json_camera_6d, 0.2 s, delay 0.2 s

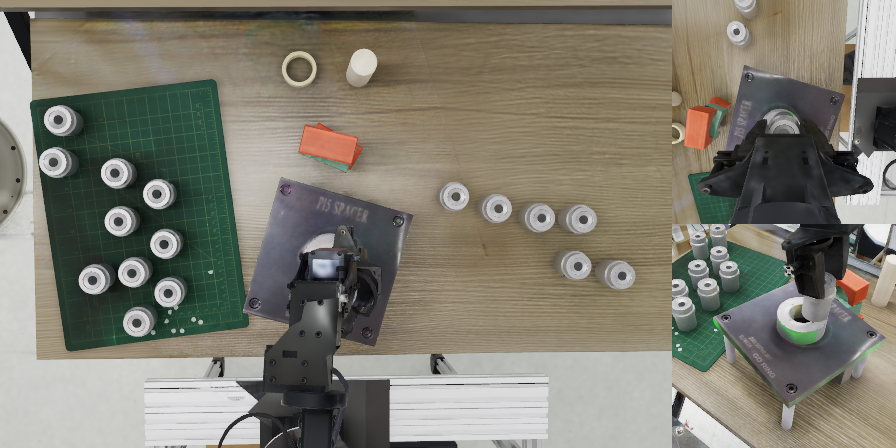R 16 49 697, 20 -4 98, 0 100 4, 29. Camera 866, 5 5 -100
{"arm": {"position": [0.016, 0.049, 0.697], "rotation": [0.979, 0.012, -0.204, -0.004, 0.999, 0.040], "gripper": 0.029}}

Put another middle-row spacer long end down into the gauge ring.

{"arm": {"position": [0.002, 0.048, 0.688], "rotation": [0.978, 0.008, -0.207, 0.005, 0.998, 0.062], "gripper": 0.000}}
